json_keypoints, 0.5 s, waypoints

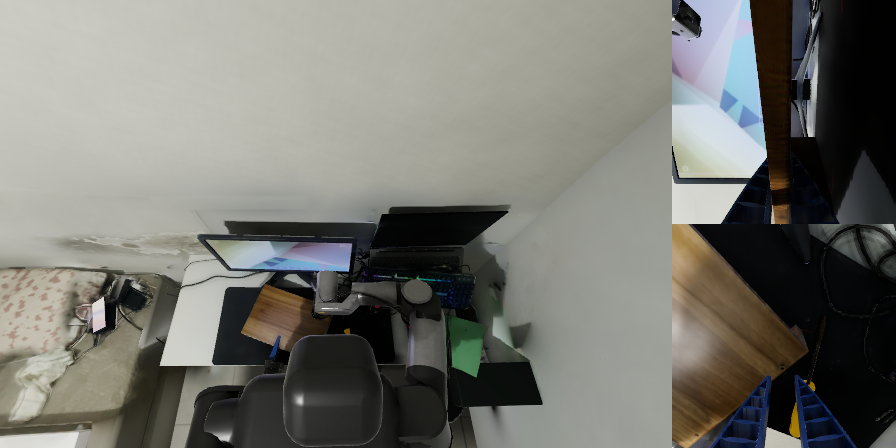R 302 -17 116, 0 1 -100, 47 -88 -1, 20. L 220 181 74, 99 -17 0, 0 0 -100, 11. Camera 76 -38 1239, 48 -1 -87, -2 -100 0
{"right": {"points": [302.2, -17.9, 236.1, 292.6, 0.8, 116.3, 311.8, -34.8, 116.0]}, "left": {"points": [101.5, 201.5, 73.6, 219.9, 181.5, 58.4, 219.8, 181.5, 89.3]}}

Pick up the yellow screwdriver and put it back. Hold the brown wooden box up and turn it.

{"right": {"points": [302.4, -17.3, 210.3, 293.1, 1.1, 90.4, 312.0, -34.0, 90.1]}, "left": {"points": [102.4, 204.2, 71.7, 220.9, 185.3, 61.1, 221.0, 185.3, 81.1]}}
